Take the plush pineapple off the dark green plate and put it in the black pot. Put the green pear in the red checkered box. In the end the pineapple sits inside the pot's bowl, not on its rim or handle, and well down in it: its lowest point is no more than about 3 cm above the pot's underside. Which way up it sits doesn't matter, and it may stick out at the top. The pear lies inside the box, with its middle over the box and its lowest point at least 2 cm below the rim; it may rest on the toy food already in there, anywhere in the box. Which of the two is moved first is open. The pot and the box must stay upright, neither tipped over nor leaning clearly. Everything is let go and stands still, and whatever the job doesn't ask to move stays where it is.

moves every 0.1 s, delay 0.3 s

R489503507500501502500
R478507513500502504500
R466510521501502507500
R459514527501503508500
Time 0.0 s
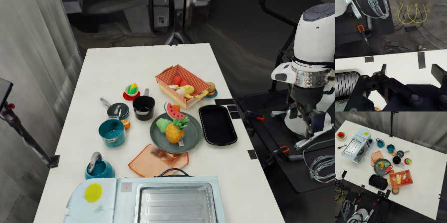C548 R605631352523595480502479402089e692546425

R457516530501502508500
R457517531501502509500
R457517532501502509500
R457517532501502509500
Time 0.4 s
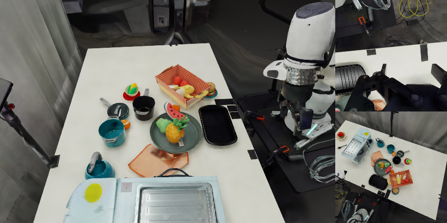C548 R597632356517596480500479402089e690546424

R469513525501501507500
R469513525501501507500
R466514526501501508500
R461515529501502509500
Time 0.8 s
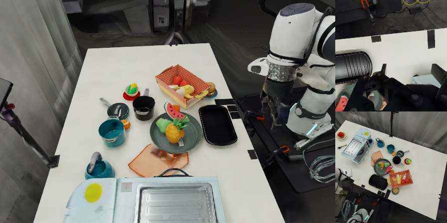C548 R583636364508598480498480402089e686545423

R470513525501501507500
R469514526502501506500
R467514527502501507500
R461515530502502509500
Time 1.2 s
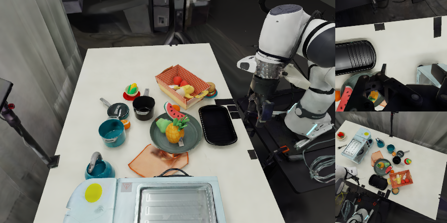C548 R574639369501598479497479402089e683544422

R470512525501501507500
R469513526501501507500
R467513526502501507500
R462514529502501508500
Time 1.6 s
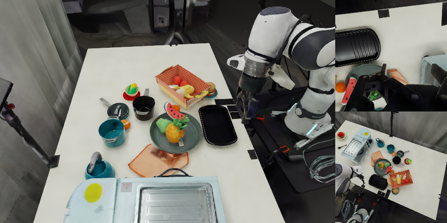C548 R565642374494598480496480402089e679543420

R470512524502501506500
R468512525502501506500
R464512526502501507500
R459512529502501508500
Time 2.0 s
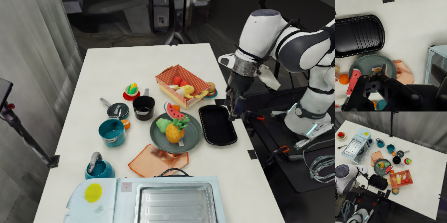C548 R555645380487597481495480402089e674543420

R467510524502501506500
R466513524502501506500
R463514524502501507500
R459516527502501508500
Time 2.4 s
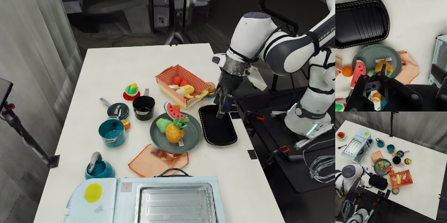C548 R545649387479596482493480402089e667543419

R468514522502500506500
R469516520502500505500
R471516517501500505500
R472515515501500505500
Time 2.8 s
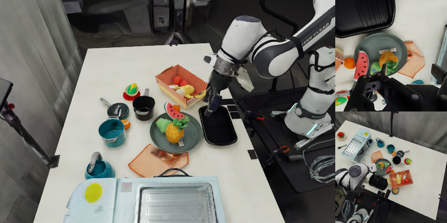C548 R536652392473595483492480402089e661543418

R475515514501500504500
R479513512500500503500
R483511509
R486510508
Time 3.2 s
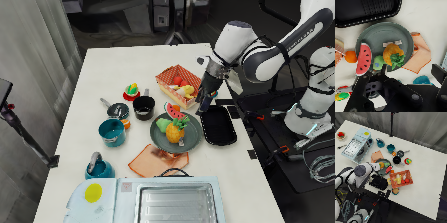C548 R529656396469594485492481402089e653544418

R488509506500500502500
R490509506
R491509505
R492509505
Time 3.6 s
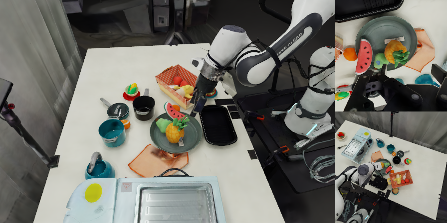C548 R524660398467593485492481402089e648545417

R493506505
R494504504
R496502504
R497501504
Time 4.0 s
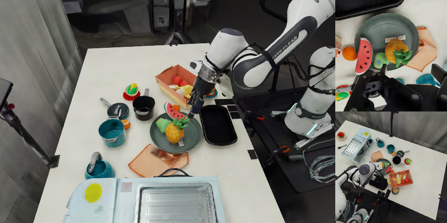C548 R523662398467593485491482402089e645546417

R497500504
R498500504
R498500504
R499501504
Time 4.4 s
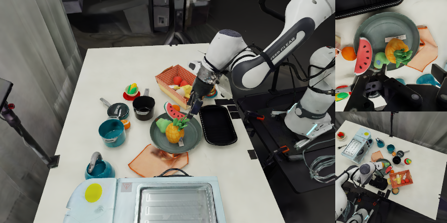C548 R522663398467593485491481402089e644546417

R500501502
hold
hold
hold
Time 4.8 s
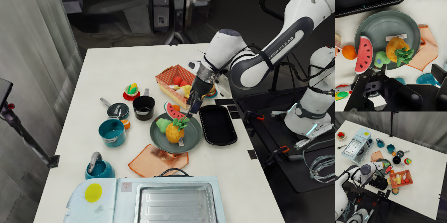C548 R521663399466593485492481402089e644546417

hold
R496512497
R492525494
R488535492
R487539490
R486535489
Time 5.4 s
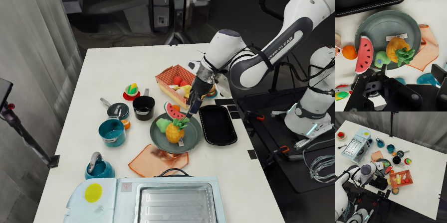C548 R521664399466593485492481402089e643547417

R487529489
R489520490
R491515491
R492511492
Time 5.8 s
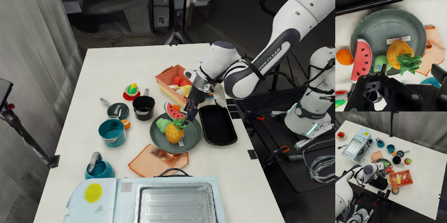C548 R519674398466593485492482402089e635550415

R494509493
R494509493
R495509493
R495509493
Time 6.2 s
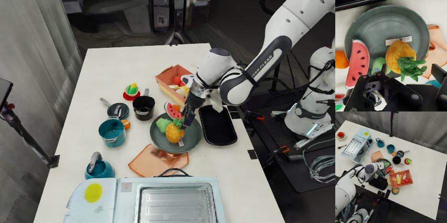C548 R516680397466593485492482402089e630553414

R496508494
R497505494
R498503495
R498501495
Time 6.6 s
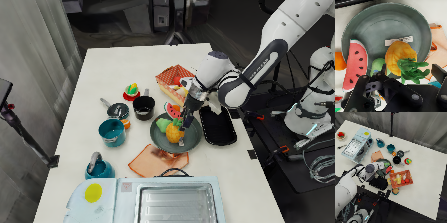C548 R515682396466593485492482402089e628554414

R499500495
R499500495
R499500495
R500500496
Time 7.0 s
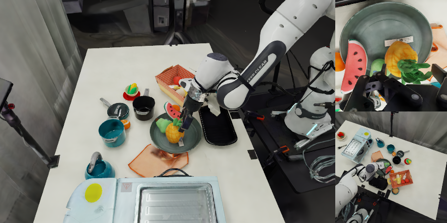C548 R515683396466593485492482402089e626555414

R500500498
hold
hold
hold
R500500501500500501460
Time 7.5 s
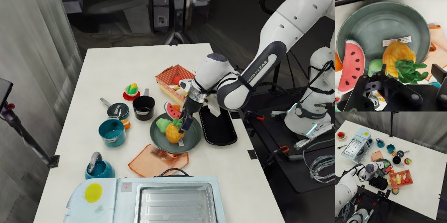C548 R514683395466593485492481402089e626555414

R500500501500500501460
R500500501500500501460
R501500500500500500460
R502500500500500500460
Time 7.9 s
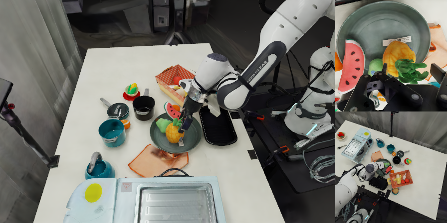C548 R514683395466593485492481402081e626555414

R502500500500500500460
R502500500500500500460
R502500500500500500463
R502500501500500500471
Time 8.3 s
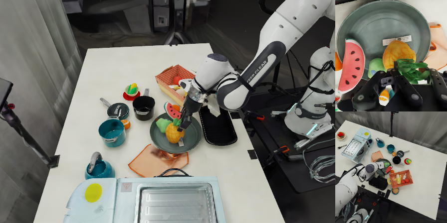C548 R514683395465593485492481402043e626555414

R502500501500500500471
R502500501500500500471
R502500501
hold
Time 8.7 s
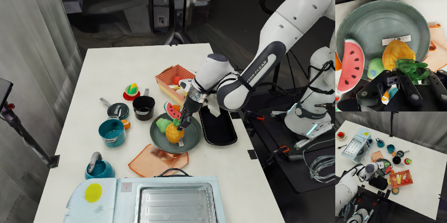C548 R514683395465592485492481402030e626555414

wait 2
R501487501
R501473501
R500452502
R500434503
R493425512502501496490
R484423519503501495490
R475441526504502494490
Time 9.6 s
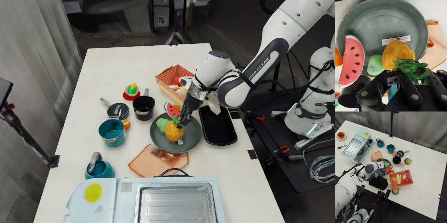C548 R513678395464592484493481402030e629553414

R469461531504502494490
R465478533505503493490
R472491525504503494490
R467498527505502494490
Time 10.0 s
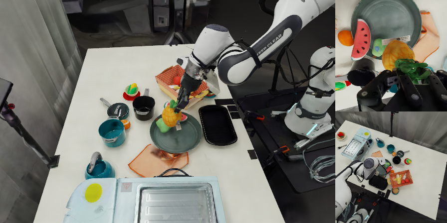C548 R509657401466593485494482402030e637549417

R464501529506502494490
R459501534506502493490
R465500528506502494490
R463500529506502494490
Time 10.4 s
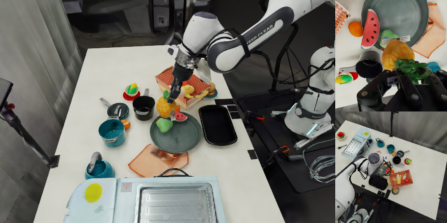C548 R502653408469594488493485401030e633551418

R462500531506501494490
R459499535507501494490
R466500529506501495490
R467501528506501495490
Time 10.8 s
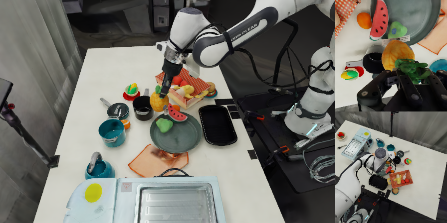C548 R494653416473596491491488401029e625555419

R469502525506500494490
R471501525506500494490
R473501524506500495490
R476501521506500496490
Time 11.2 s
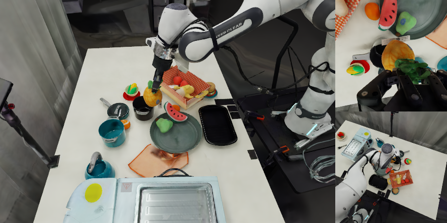C548 R486653424476597494489491401029e618560420

R482501516506500496490
R485503513506500497490
R488504511505500497490
R489505511505500497490
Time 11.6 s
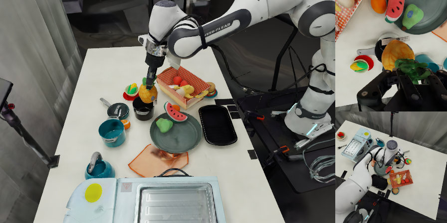C548 R480653429478598495489493401029e611566421

R490505511505500496490
R491505512505500496490
R491505512505500497490
R492504510505500497490
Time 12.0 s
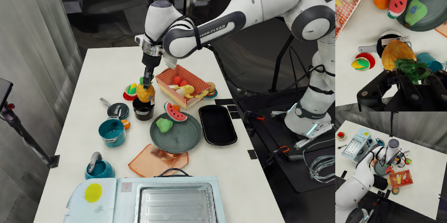C548 R477654431479598496489494401029e608569421

R495503508505500497490
R497502506505500497490
R498501505505500497490
R498500505505500497490
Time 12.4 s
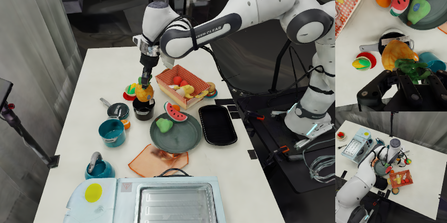C548 R475655432480598497489494401029e606571422

R499500505505500498490
R498500503504501498490
R499501501503501499490
hold
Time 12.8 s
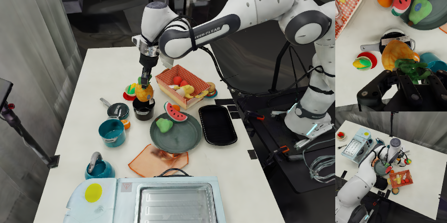C548 R475655433481598498490496401029e606572422

hold
hold
hold
hold
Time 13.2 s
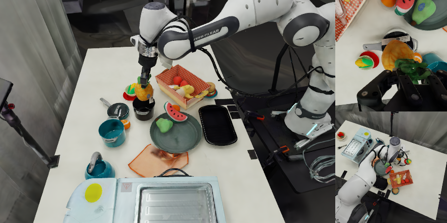C548 R474656434482598501490499401029e605573421

hold
hold
hold
hold
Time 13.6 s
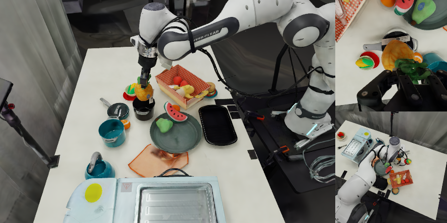C548 R474656434482598502489500401029e604574421

R500510499
R500521498
R500536497
R499546497
R497538497
R496536496
R496530496
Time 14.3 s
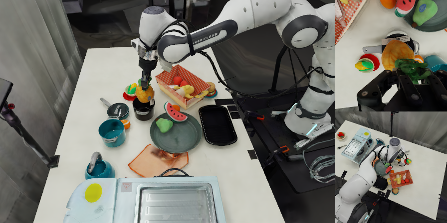C548 R475661434484599502489500401029e604575421

R496527496499500503490
R497521496498500503490
R497519496498500503490
R497517495498500502490
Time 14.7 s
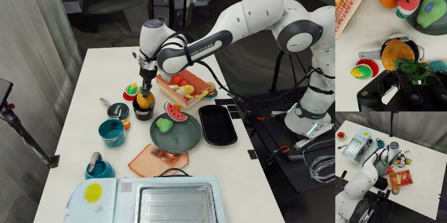C548 R475671434484599502489501401029e601578421

R497516495498500502490
R497515495498500503490
R497512495498500503490
R497511495498500503490
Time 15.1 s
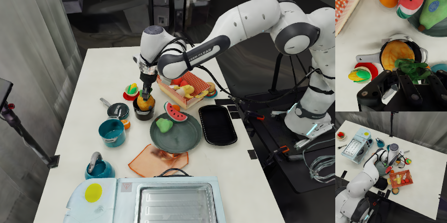C548 R475676434484599503489501401029e600580421

R497511495498500503490
R497512495498500503490
R497510494498500503490
R497508494497500502534
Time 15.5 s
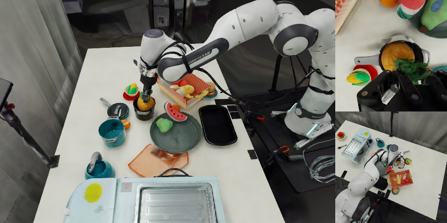C548 R475679434484599503489501401029e599581421

R498505494497500502534
R497503495497500502534
R497503495497500503525
R497503495497500503516
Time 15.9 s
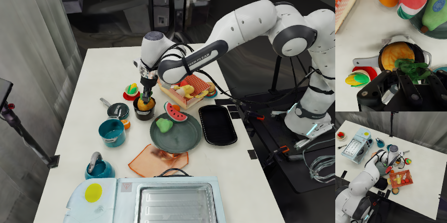C548 R475681434484599503489501401034e599581421

R498503495498500502507
R500503497
hold
hold
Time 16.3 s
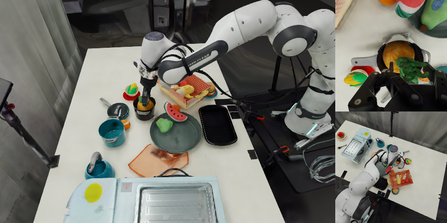C548 R474681433483599502489500401063e599581420

hold
hold
hold
hold
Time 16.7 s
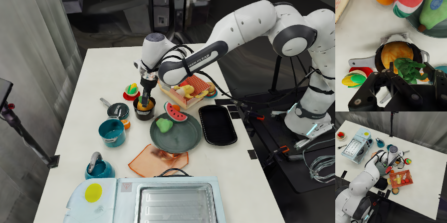C548 R474682433482598501488499401063e599581421

hold
hold
hold
hold
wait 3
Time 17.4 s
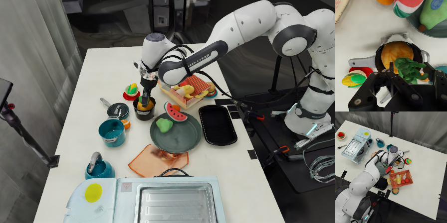C548 R474682433482598501489499401063e599581421

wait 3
R502486500
R503473500
R506453500
R510438499
R519443490502507495505
R527455481504514492505
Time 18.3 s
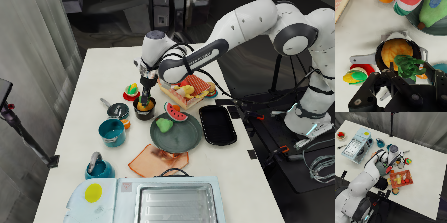C548 R473678433481598501489499401063e600580421

R531481473507520489508
R532503469509524488505
R531517469510526487509
R530522472511527487505
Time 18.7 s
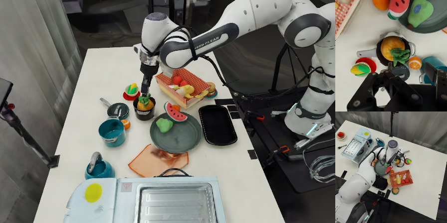C548 R477662429483599501484498401069e605573419

R528523475511527488509
R524523478512526489505
R515517487511520492505
R509517490510517493505
